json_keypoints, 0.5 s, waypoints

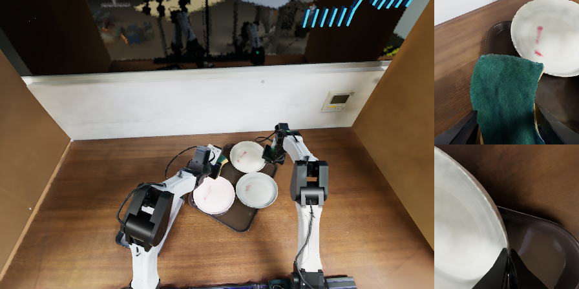R 528 -246 35, 21 23 -95, -36 -88 -29, 3. L 483 6 99, 65 -40 -65, -53 -85 0, 48. Camera -69 26 889, 65 -3 -76, -6 -100 -1
{"right": {"points": [501.7, -273.2, 148.8, 531.7, -236.1, 38.1, 523.3, -256.3, 31.5]}, "left": {"points": [405.7, 53.8, 176.2, 465.5, -23.2, 98.5, 501.3, 34.2, 98.7]}}

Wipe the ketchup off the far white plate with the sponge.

{"right": {"points": [502.1, -273.7, 150.8, 531.8, -238.2, 39.7, 524.6, -255.9, 33.9]}, "left": {"points": [450.8, -3.7, 169.5, 522.9, -62.9, 93.0, 536.0, -42.4, 93.4]}}
